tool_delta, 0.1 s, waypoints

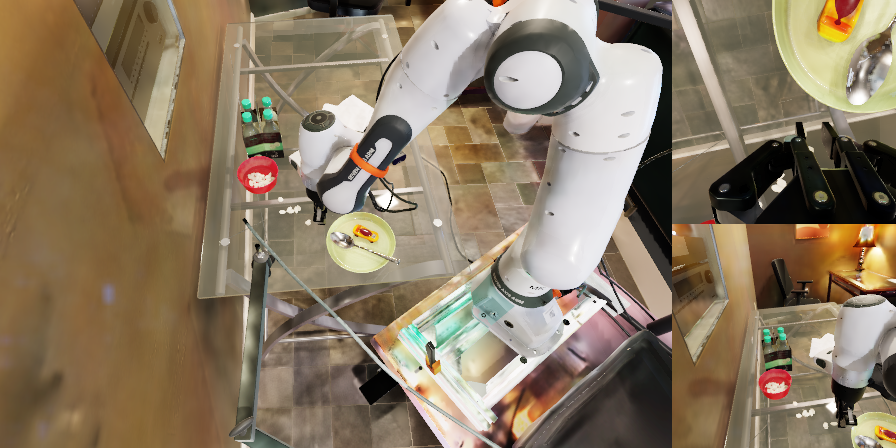R -40 862 554, -1 100 -2, -10 -2 -99, 24. Camera 898, 0 85 53, 100 0 0

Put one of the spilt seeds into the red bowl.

R485493512502501496501
